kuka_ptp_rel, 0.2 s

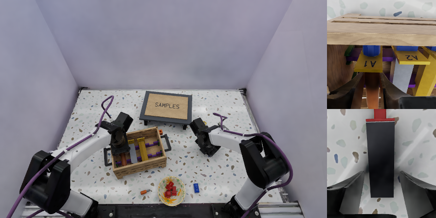R joints 25 99 53 -34 34 74, 305 -234 19, 36 -44 -82, -79 -61 -2, 59. L joints -25 86 57 -48 -10 -39, 252 196 78, 27 7 -96, 25 -97 0, 22. Camera -110 21 871, 62 -2 -78, -2 -100 2

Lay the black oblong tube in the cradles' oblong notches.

R: PTP_REL {A1 -0.03, A2 -0.12, A3 0.04, A4 -0.30, A5 -0.43, A6 -0.06}
R: GRIP(59.3)
L: PTP_REL {A1 -0.19, A2 0.64, A3 -0.08, A4 0.13, A5 -0.21, A6 -0.16}
L: GRIP(0.0)
